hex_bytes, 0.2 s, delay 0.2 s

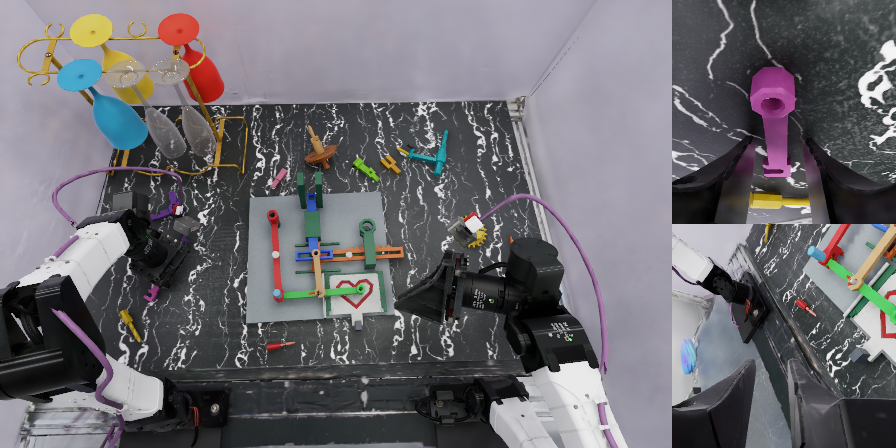R 123 605 107, -93 27 24, 36 77 53, 24. L -389 826 188, 0 100 0, 87 0 -49, 36. Camera 839, 1 93 37, 100 -1 0

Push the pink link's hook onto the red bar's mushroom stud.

800800800800800800BCB8037FB8028008008009AD
